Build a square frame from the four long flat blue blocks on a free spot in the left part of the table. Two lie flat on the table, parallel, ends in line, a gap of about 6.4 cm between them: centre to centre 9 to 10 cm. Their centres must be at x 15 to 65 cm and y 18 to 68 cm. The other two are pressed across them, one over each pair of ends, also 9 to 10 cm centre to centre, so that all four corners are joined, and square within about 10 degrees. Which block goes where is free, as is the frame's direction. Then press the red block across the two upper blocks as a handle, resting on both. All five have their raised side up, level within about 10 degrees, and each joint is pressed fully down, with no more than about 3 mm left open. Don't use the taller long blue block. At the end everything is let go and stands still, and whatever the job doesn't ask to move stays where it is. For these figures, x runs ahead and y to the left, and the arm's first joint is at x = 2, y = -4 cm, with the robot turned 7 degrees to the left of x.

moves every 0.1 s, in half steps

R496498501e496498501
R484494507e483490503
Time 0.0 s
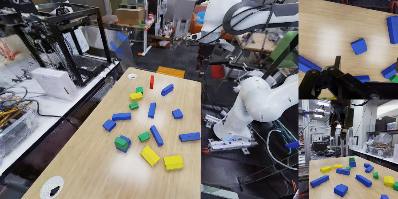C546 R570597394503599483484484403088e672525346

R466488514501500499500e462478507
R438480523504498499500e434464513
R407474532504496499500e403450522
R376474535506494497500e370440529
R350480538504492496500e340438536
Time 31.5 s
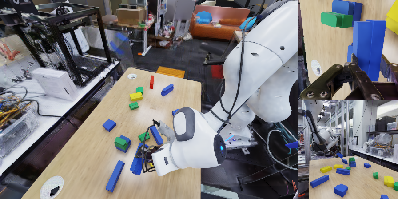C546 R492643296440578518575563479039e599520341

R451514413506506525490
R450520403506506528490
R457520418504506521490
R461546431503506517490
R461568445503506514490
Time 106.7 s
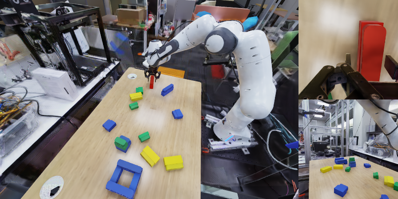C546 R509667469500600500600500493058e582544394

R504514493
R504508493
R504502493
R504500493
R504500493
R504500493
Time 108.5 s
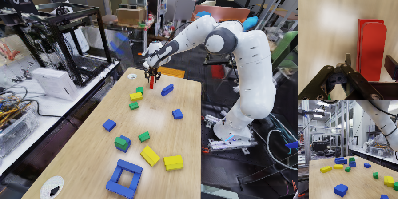C546 R509668468500600500600500493058e582544394

R500502500500500500460
R500502500500500500460
R500502500500500500460
R500500500500500500460
R500500500500500500463
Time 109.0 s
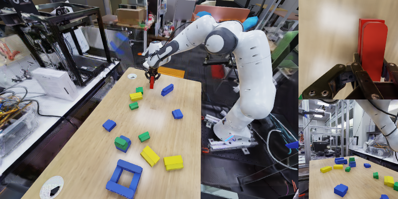C546 R509668468500600500600500493032e582544394

R500500500500500500468
R500500500500500500468
R499500501500500500468
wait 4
R499454501
R499406501
R500364500
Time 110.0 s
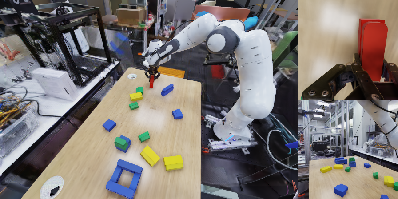C546 R508663468499600500600501493032e583542393

R504336496
R504336476
R504346456
R500396432500502494490
R497440415499504493490
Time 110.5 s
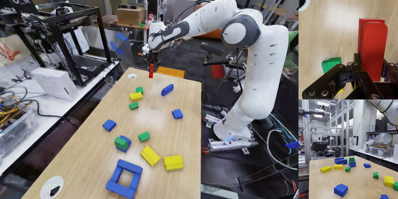C546 R506636462497600499600503492032e590531385

R498476402500504492490
R505496426500502492490
R507502428501502493490
R507500428503504494490
R504498419504504496490
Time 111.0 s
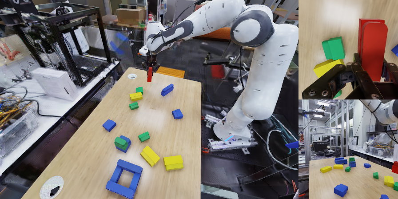C546 R503635446499600497600501490032e592527378

R502494438506502497490
R500494435507502499490
R497494432507504499490
R495496422507504499490
R497496441507502499490
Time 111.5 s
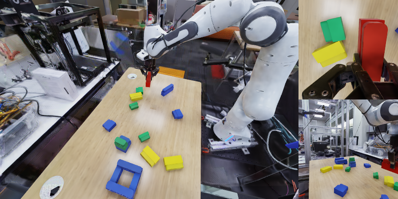C546 R501634431500600497599500488032e595524373

R495496436506502500490
R494496435506502500490
R491496427506504500490
R494496443506502500490
R493494439507502499490
